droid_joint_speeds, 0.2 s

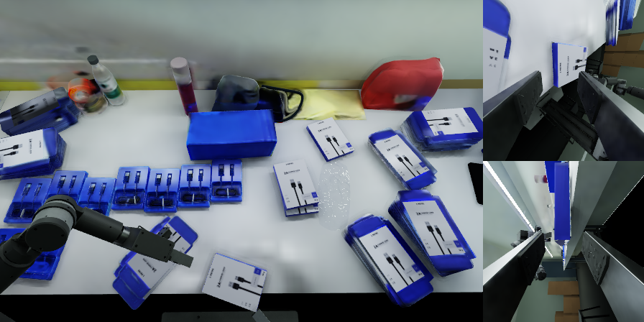R joints 78 -70 25 76 -143 -45 59, 218 -91 12, 75 66 -1, 0 0 -100, 42. L joints -124 -75 138 -97 -74 80 -35, 349 102 92, -23 -69 -68, -22 -65 73, 40. Camera 259 -46 800, 47 0 -89, -1 -100 0

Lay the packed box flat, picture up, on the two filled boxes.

[0.09, -0.09, 0.02, -0.01, 0.04, 0.12, -0.03, 0.51, 0.00, 0.00, 0.00, 0.00, 0.00, 0.00, 0.00, 0.54]
